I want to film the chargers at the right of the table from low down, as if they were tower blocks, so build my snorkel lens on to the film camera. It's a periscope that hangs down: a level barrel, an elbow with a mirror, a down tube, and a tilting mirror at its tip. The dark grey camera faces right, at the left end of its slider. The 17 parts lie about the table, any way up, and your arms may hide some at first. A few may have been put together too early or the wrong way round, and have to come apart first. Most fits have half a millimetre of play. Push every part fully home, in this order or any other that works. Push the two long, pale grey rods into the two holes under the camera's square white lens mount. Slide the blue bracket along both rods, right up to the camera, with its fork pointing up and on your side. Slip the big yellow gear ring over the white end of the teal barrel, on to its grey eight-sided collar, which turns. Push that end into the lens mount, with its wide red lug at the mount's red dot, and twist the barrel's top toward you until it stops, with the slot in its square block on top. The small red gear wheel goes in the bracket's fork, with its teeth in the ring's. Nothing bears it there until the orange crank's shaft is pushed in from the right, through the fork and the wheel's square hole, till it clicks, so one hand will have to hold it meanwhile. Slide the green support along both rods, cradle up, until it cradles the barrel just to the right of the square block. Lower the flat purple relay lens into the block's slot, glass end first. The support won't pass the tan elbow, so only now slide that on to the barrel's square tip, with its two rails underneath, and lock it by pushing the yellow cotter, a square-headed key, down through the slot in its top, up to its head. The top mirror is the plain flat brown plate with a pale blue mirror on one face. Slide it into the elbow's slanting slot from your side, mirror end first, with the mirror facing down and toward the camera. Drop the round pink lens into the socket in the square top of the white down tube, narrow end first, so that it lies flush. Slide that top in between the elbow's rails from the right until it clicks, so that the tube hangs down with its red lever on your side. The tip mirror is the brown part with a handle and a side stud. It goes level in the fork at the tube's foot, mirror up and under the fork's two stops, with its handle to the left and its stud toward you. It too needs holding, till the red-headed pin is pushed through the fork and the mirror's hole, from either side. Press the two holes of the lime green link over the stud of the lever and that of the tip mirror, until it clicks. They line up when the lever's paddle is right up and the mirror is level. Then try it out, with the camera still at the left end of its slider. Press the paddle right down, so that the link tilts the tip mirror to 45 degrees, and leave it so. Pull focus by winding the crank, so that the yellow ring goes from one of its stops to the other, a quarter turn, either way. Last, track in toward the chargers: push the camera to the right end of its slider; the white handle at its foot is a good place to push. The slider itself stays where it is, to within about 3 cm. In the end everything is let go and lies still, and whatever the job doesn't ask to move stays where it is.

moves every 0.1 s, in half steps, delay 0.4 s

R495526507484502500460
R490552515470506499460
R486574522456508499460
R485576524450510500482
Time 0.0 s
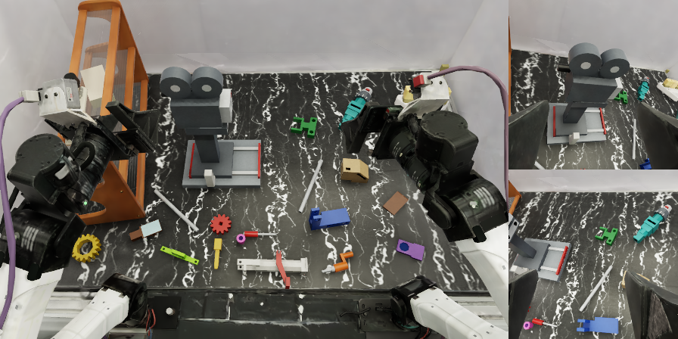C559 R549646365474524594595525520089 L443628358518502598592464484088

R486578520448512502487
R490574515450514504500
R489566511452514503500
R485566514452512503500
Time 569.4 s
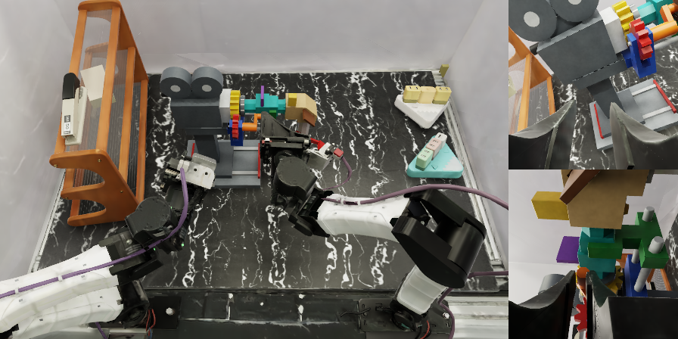C559 R502666385502493600493599507011 L464663359520494598592537484032

R500500500
R498506502
R500510498
R500510498
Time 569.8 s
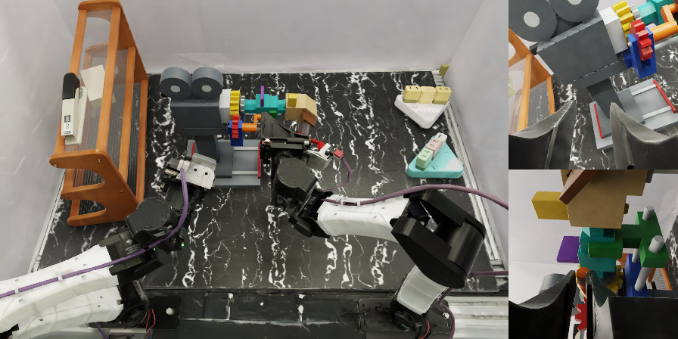C559 R502666385502492600492599508011 L464663359520494598592537484032

R500510498
R500512504494500497490
R501514510487500491490
R499514512485502490490
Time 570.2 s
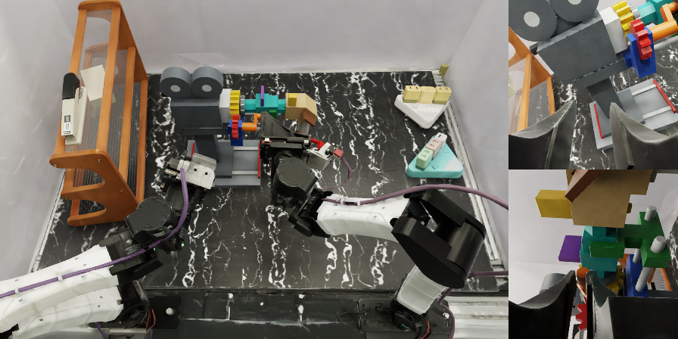C559 R502665385502492600493599508011 L464663359520494598592537484032

R500518514487502489490
R502522516491502493490
R502526516496500496490
R502528516
R502532516
R500536514
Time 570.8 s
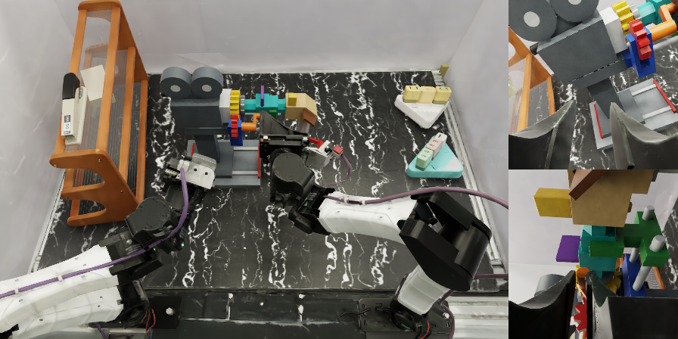C559 R501666385502497600496600503011 L464663359520494598592537484032

R497542512
R497546510
R497550508
R495554507496498496490
R496558504495498494490
R496562502493498493490
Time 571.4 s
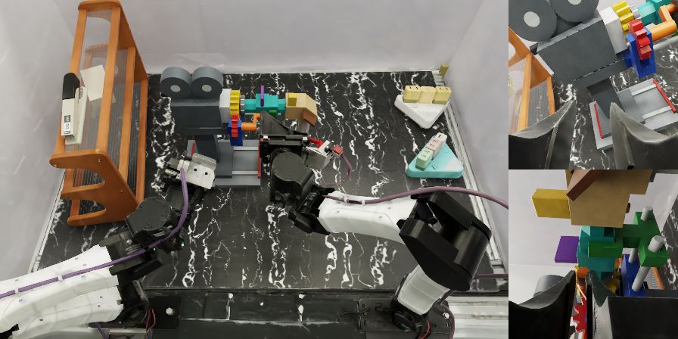C559 R501666385503497600496600503011 L464663359520494598592537484032

R496564500493498493490
R496568498493498493490
R495572494491498491490
R495574491491498491490
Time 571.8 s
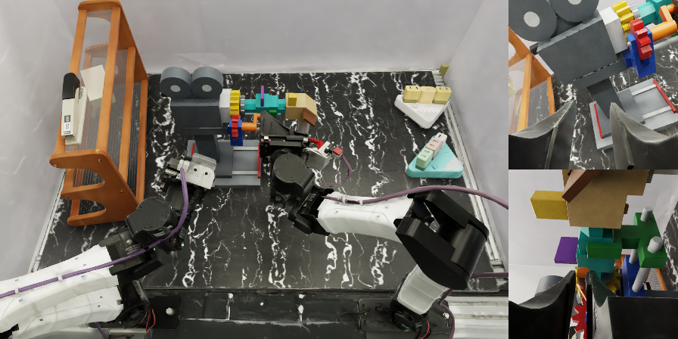C559 R502666386503496600494600505011 L464663359520494598592537484032

R494576487489498491490
R496578482489498489490
R496580478489500489490
R495580474489500489490
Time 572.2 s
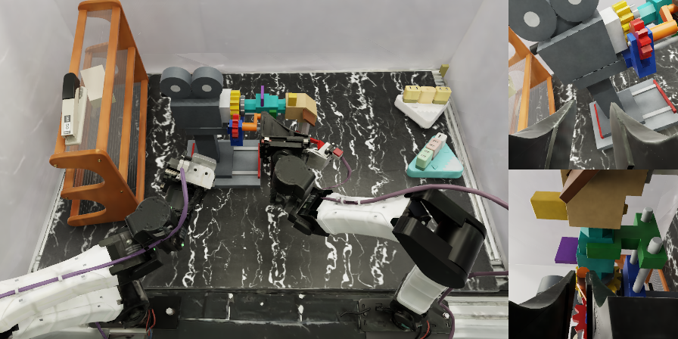C559 R502666385503494600493600506011 L464663359520494598592537484032

R493582471487500487490
R500500500500500500490
R500500500
R498504500
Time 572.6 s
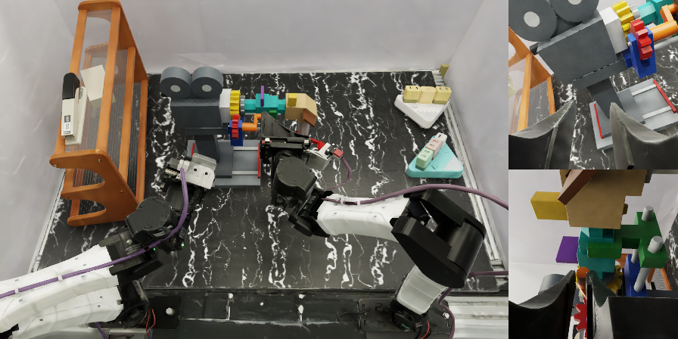C559 R502666385502493600492599507011 L464663359520494598592537484032

R500506498
R500506498
R500506498
R500508504494500497490
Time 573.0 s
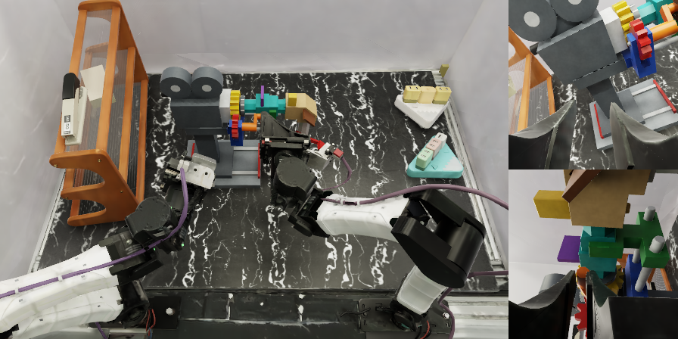C559 R502666385502493600493599508011 L464663359520494598592537484032

R501508510489500491490
R501510512487500489490
R502514514489500491490
R502518516493500495490
R502522516
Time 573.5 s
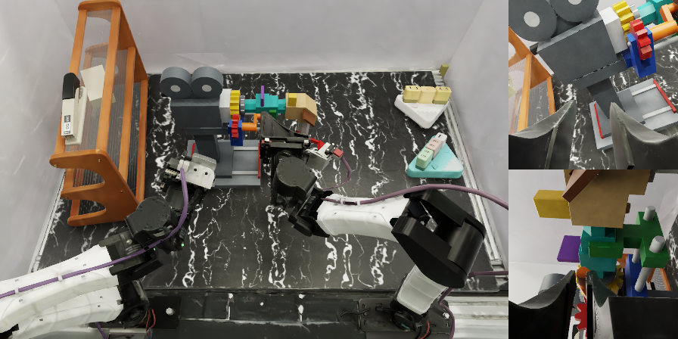C559 R502666385502493600493600507011 L464663359520494598592537484032

R500526516
R498530514
R498534514
R497540512
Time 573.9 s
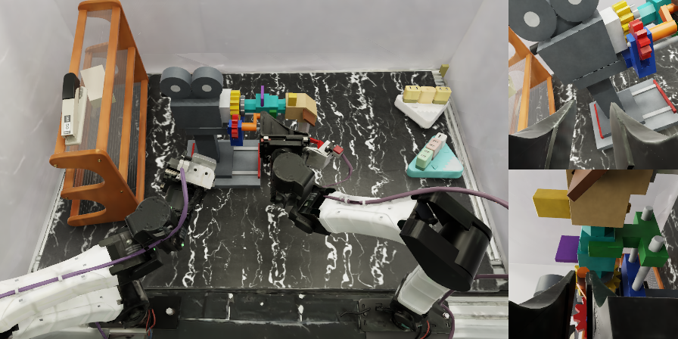C559 R501666385502497600496600503011 L464663359520494598592537484032

R495544513
R495548509
R495552507
R496554504
R496558502495500494490
R496562500493498495490
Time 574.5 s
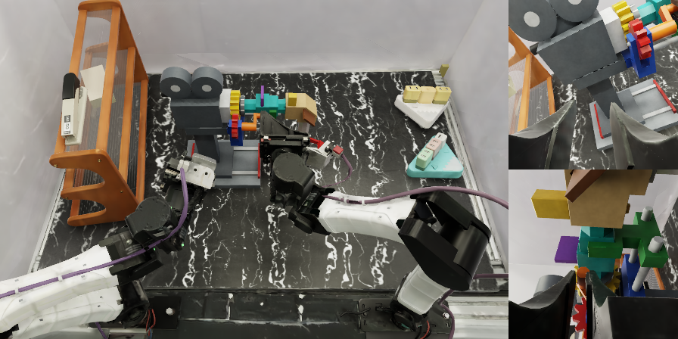C559 R501666386502496600496600504011 L464663359520494598592537484032

R496564496493498493490
R495568492491498493490
R495570491491498493490
R494572487491498491490
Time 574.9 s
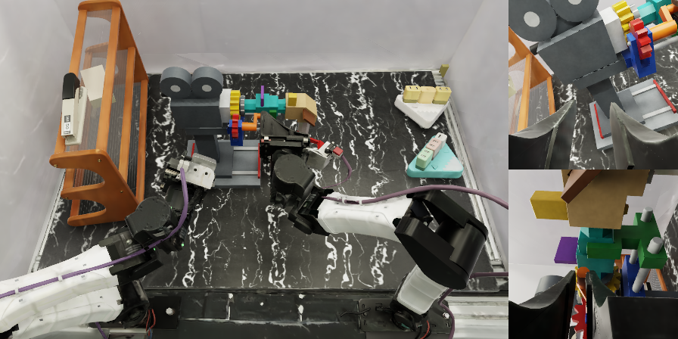C559 R502666386503495600494600505011 L464663359520494598592537484032

R494574483491500491490
R496576478489500491490
R493578475489500489490
R493578471487498489490
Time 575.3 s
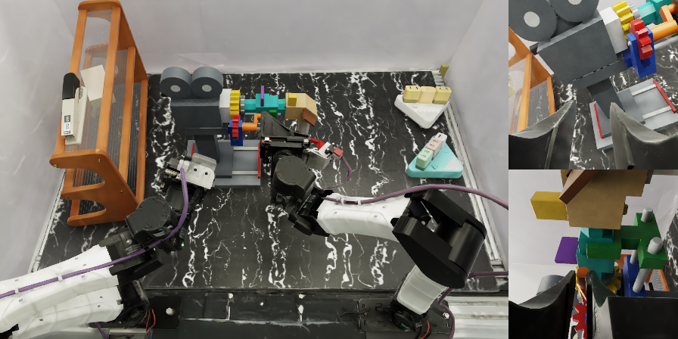C559 R502666385502494600493600506011 L464663359520494598592537484032

R494578466487500489490
R500500500500500500490
R500500500
R498506500
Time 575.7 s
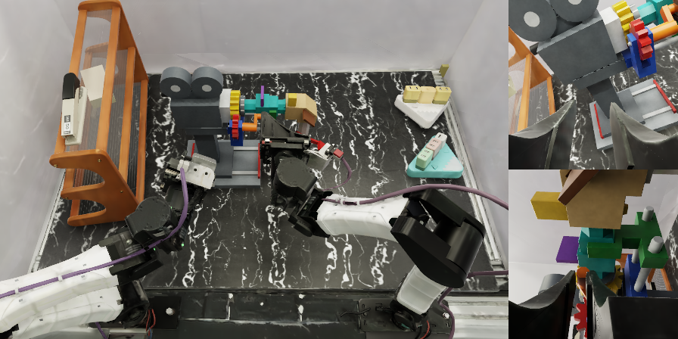C559 R502666385502492600492599508011 L464663359520494598592537484032

R500508498
R500508498
R500508498
R500510504494500497490
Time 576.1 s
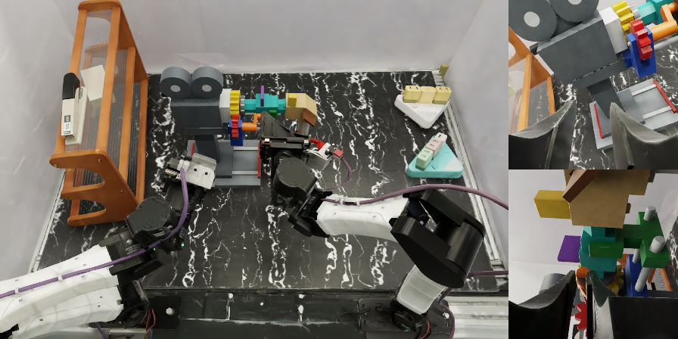C559 R502665385502492600493599508011 L464663359520494598592537484032

R501512510489500491490
R502512514485500490490
R502518516487500491490
R502522516491500493490
R502526516496500496490
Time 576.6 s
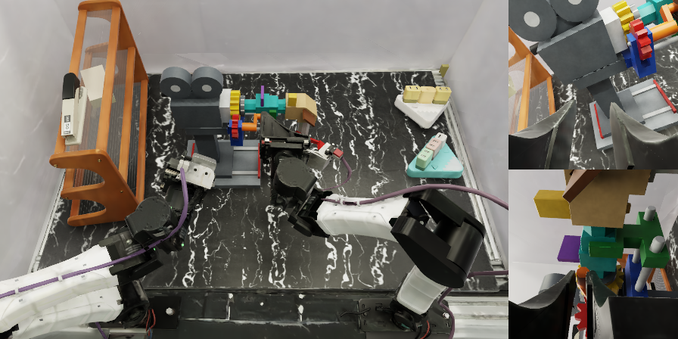C559 R502665385502493600493600507011 L464663359520494598592537484032

R500528516
R500532514
R498538514
R497542512
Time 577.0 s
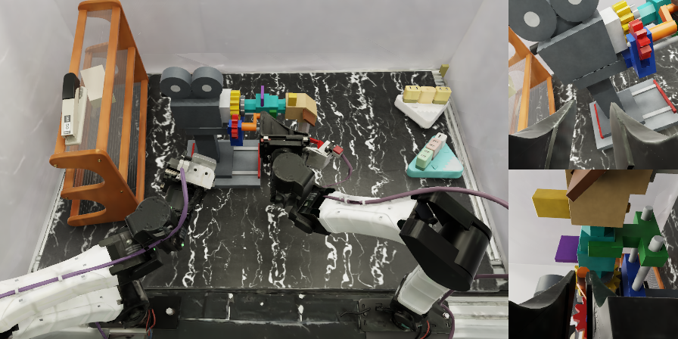C559 R501666385502497600496600503011 L464663359520494598592537484032

R497546512
R495550509
R495554507496498496490
R496556504495498494490
R496560502493498493490
R496564500493498493490
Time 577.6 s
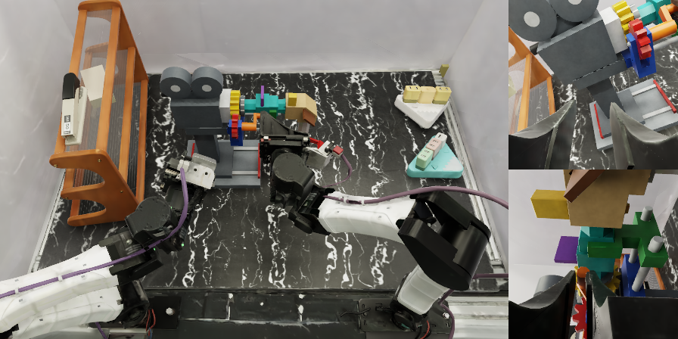C559 R501666386502496600495600504011 L464663359520494598592537484032

R496568496493500493490
R495570494493498491490
R495572491491498491490
R494574487489498491490
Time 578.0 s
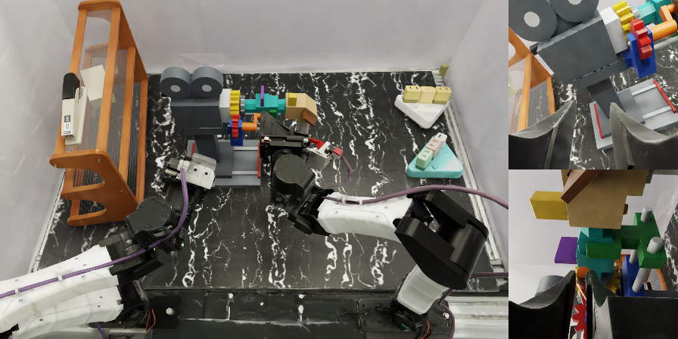C559 R502666386503495600494600505011 L464663359520494598592537484032

R494576483489500489490
R496578478489500489490
R495578476489500489490
R493580473487498489490
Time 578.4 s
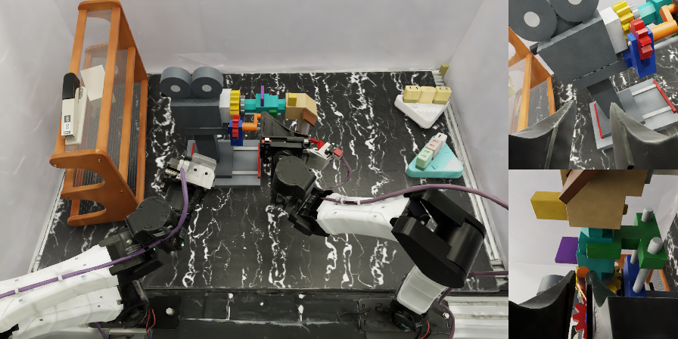C559 R502666385502493600493600507011 L464663359520494598592537484032

R500500500500500500490
R500500500
R498502500
R500504500
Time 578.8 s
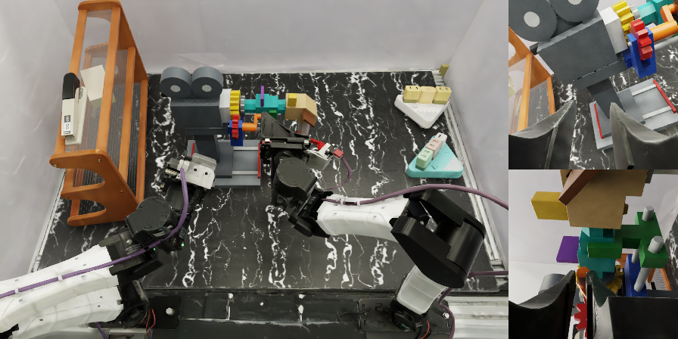C559 R502666385502493600492599508011 L464663359520494598592537484032

R500504500
R500506504494500497490
R499508510489500493490
R500508514487502489490
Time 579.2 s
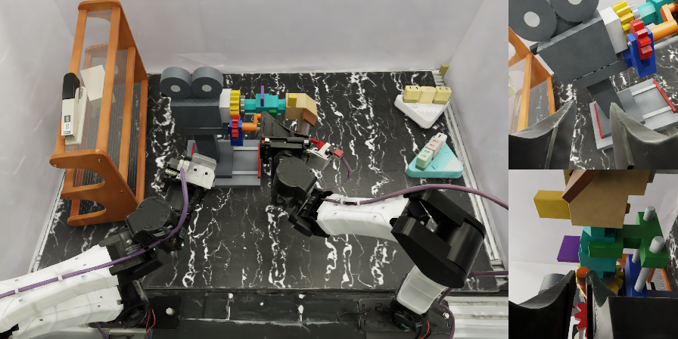C559 R502666385502492600493599508011 L464663359520494598592537484032

R500514514489502493490
R502518516493502495490
R502520516
R502522516
R502526514
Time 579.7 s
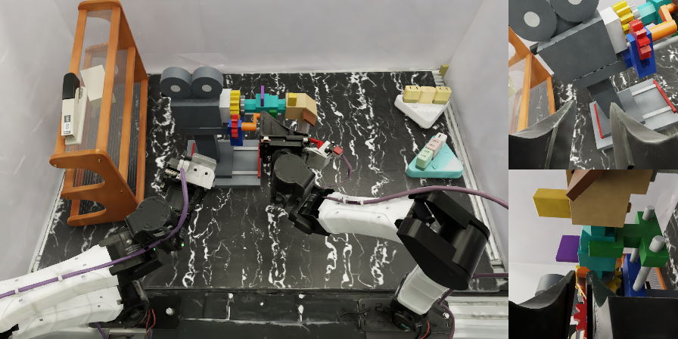C559 R501666385502496600496600504011 L464663359520494598592537484032

R500532514
R499536512
R499540512
R497544508
R497548508
R496552504496498496490
R496554502496498496490
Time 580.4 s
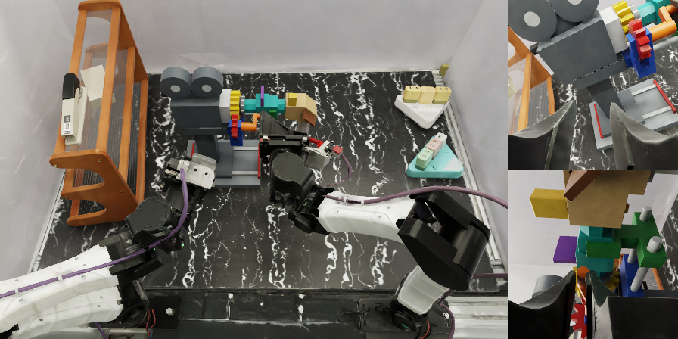C559 R501666386503497600496600503011 L464663359520494598592537484032

R496558498495498494490
R496562496493498495490
R495564492493498493490
R495566491493498493490
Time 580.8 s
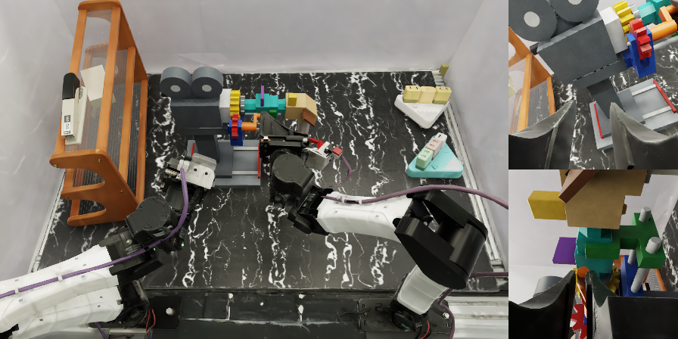C559 R502666386503496600495600504011 L464663359520494598592537484032

R494568487491498493490
R494570483491498491490
R496572478489498491490
R495572474489498491490
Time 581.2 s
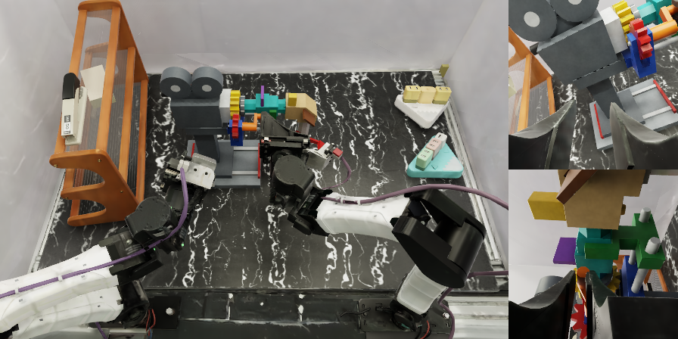C559 R502666386503494600494600506011 L464663359520494598592537484032

R493572471489498489490
R500500500500500500490
R500500500
R498504500
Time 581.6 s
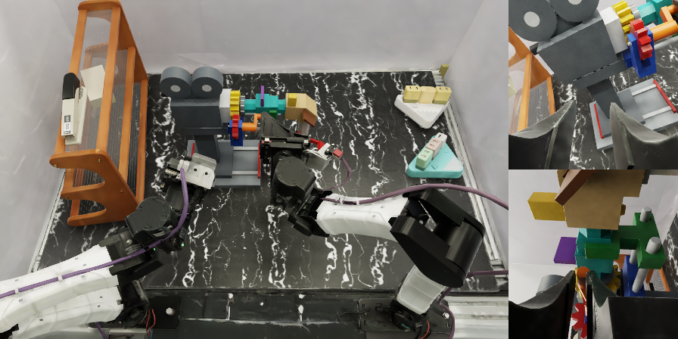C559 R502666385503493600493600507011 L464663359520494598592537484032

R500506500
R500506500
R496478502498498500490
R493452507496494500490
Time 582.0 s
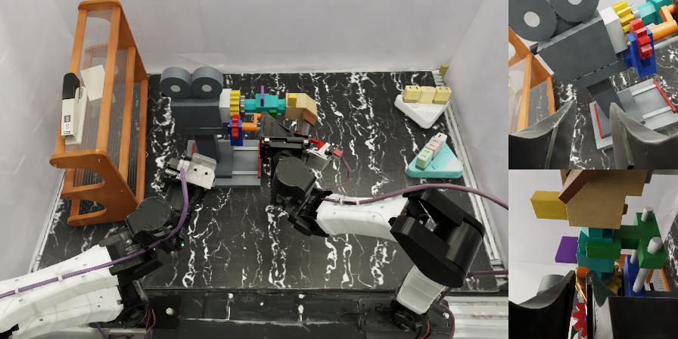C559 R502666385503493600493600507011 L464663359520494598592537484032

R492442501498494504490
R491436493503492512490
R492438487508492517490
R490434485511492523490
R490442483510492521490
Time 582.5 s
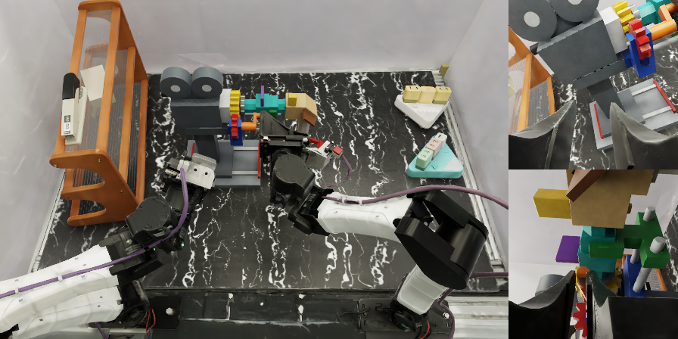C559 R501665385502495600497600505011 L464663359520494598592537484032

R490448483510494519490
R490448485510494519490
R490448487510494519490
R488448487510492521490
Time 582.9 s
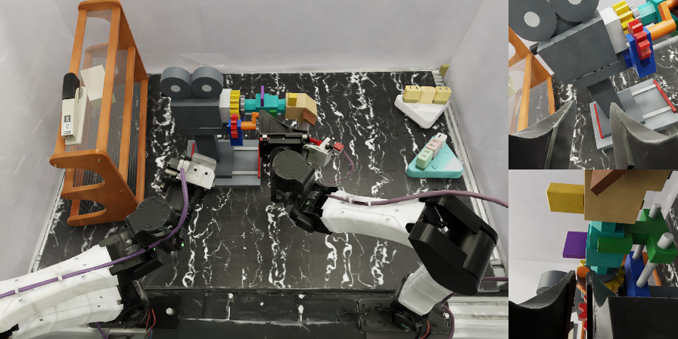C559 R501663384501498600499600502011 L464663359520494598592537484032

R488446487510492521490
R488446487510492521490
R489446489510492521490
R489448489512492521490
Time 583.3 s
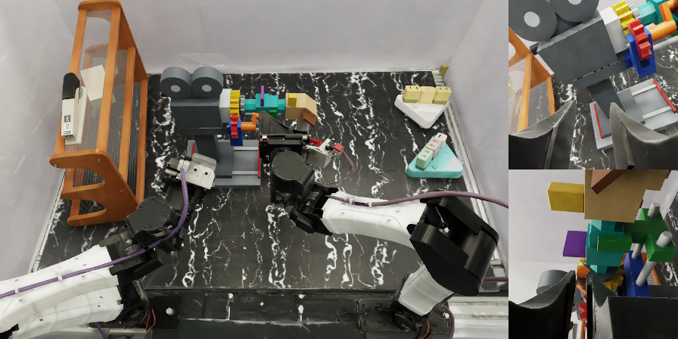C559 R501664384501498600500600502011 L464663359520494598592537484032

R489448489512492519490
R489450489512492519490
R491450491510494519490
R491452491510494519490
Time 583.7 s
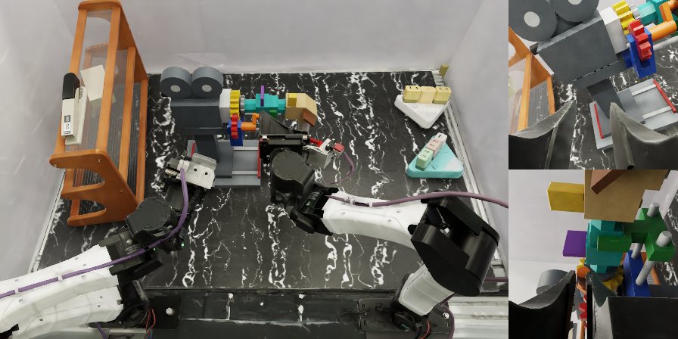C559 R501664384501498600500600502011 L464663359520494598592537484032

R491452493510494519490
R491452493510494519490
R491452493510494519490
R501476508505498511490
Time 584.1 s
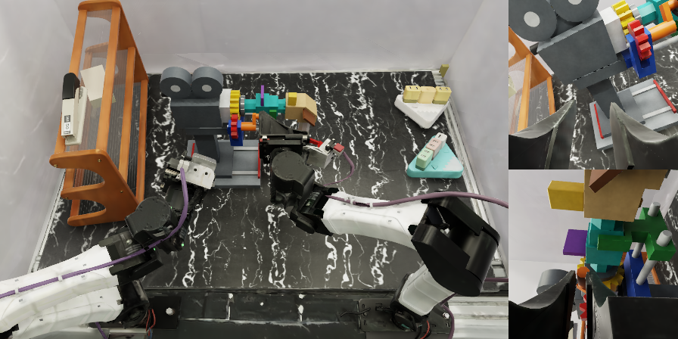C559 R501663383501498600500600502011 L464663359520494598592537484032

R510498521502504504490
R513504525502504502490
R513510529500506500490
R516518532500506498490
R516530536497508494490
R519542540495508492490
R516548538495508491490
R514556539493508489490
R512562537493508489490
R512568537492506487490
